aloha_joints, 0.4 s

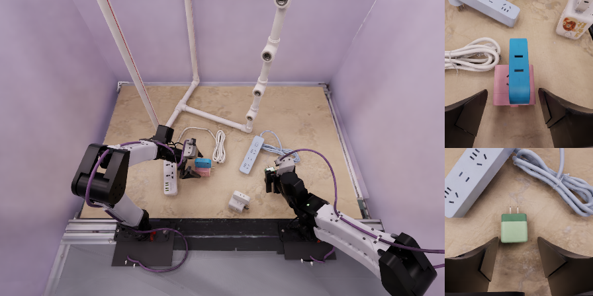R joints 37 42 3 5 21 13, 211 -209 22, 82 18 -54, 23 -97 3, 66. L joints -14 96 43 -17 63 68, 252 101 46, -7 -90 -43, -100 8 0, 87. Camera -108 10 855, 48 0 -88, 0 -100 0
[-0.238, 1.673, 0.752, -0.299, 1.108, 1.192, 0.99, 0.651, 0.740, 0.045, 0.083, 0.362, 0.219, 0.75]

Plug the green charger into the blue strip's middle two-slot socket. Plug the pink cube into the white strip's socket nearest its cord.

[-0.263, 1.686, 0.708, -0.177, 1.092, 1.112, 1.00, 0.609, 0.894, 0.036, 0.290, 0.307, 0.192, 0.74]
